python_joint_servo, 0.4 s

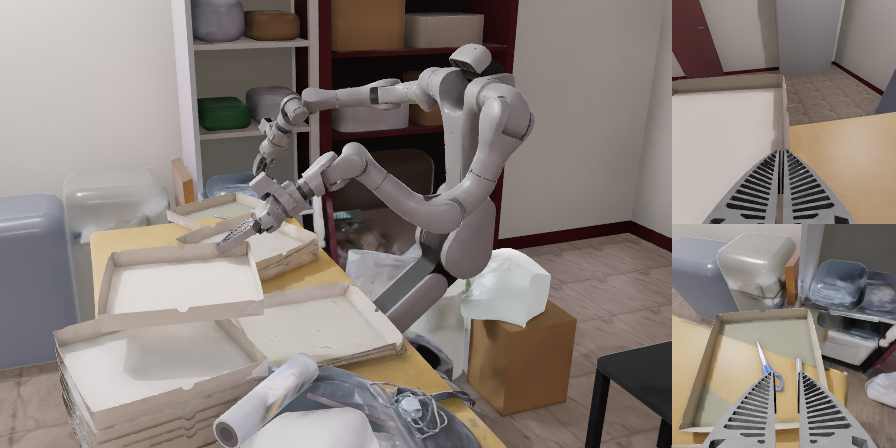R joints -118 -77 32 -84 125 -24 -63, 402 -788 208, 25 -56 -79, -93 -37 -2, 30. L joints 64 -3 17 -110 -15 73 22, 713 55 263, 84 -10 -54, -15 -99 -5, 3. Camera 1007 1685 919, -33 -88 -34, -94 35 0
right.servo_j([-2.059, -1.343, 0.560, -1.466, 2.183, -0.412, -1.102])
right.gripper.move(0.030)
left.servo_j([1.115, -0.059, 0.296, -1.919, -0.268, 1.270, 0.377])
left.gripper.move(0.003)

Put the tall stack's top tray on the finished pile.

right.servo_j([-2.278, -1.421, 0.690, -1.497, 2.269, -0.339, -1.107])
right.gripper.move(0.031)
left.servo_j([1.245, -0.010, 0.438, -2.143, -0.308, 1.351, 0.331])
left.gripper.move(0.000)
